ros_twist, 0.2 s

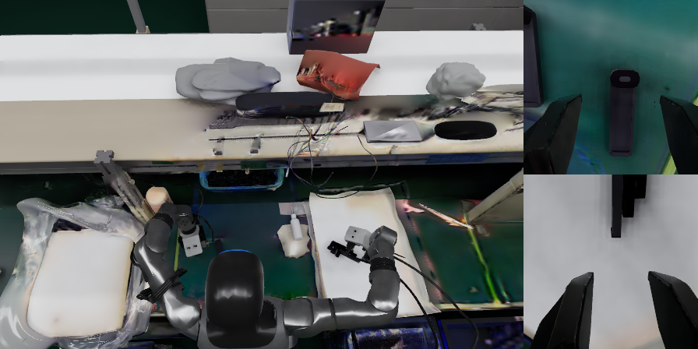R 189 -384 108, 1 0 -100, 85 -52 0, 32. L 255 166 48, -25 -7 -97, -27 96 0, 49. Camera -96 -29 1101, 51 -3 -86, -4 -100 1

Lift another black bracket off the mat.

right_twist: {linear: {x: 0.000, y: 0.000, z: 0.000}, angular: {x: 0.00, y: 0.00, z: 0.00}}
right_gripper: {position: 0.033}
left_twist: {linear: {x: -0.004, y: 0.003, z: -0.026}, angular: {x: 0.00, y: 0.00, z: 0.00}}
left_gripper: {position: 0.050}
